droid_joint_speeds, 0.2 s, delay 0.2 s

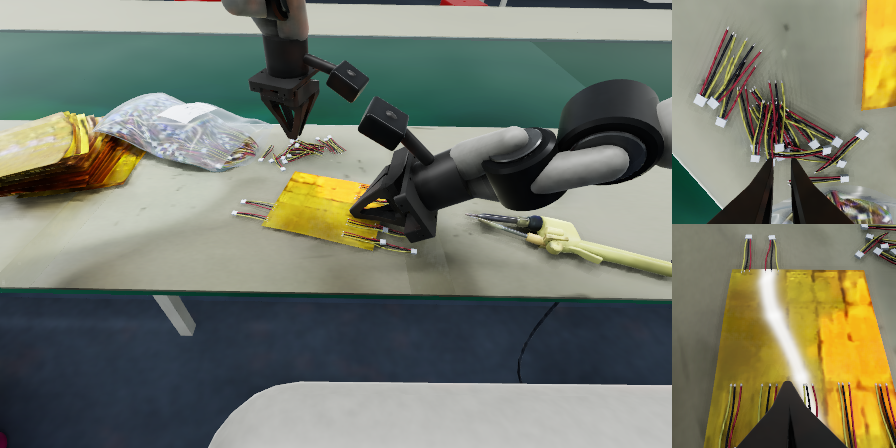R joints -84 65 -87 -134 67 18 -14, 366 27 14, 21 76 -62, 97 -26 0, 0. L joints -98 39 -82 -85 14 11 -79, 523 123 36, 0 -1 -100, -92 40 0, 11. Torso joints 320. Base. Camera 62 59 302, 70 0 -72, 1 -100 1

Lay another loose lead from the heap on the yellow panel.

[0.00, 0.00, 0.00, 0.00, 0.00, 0.00, 0.00, 1.00, 0.05, -0.03, 0.00, 0.00, -0.02, 0.00, 0.03, 0.87, 0.000, 0.000, 0.000, 0.00]
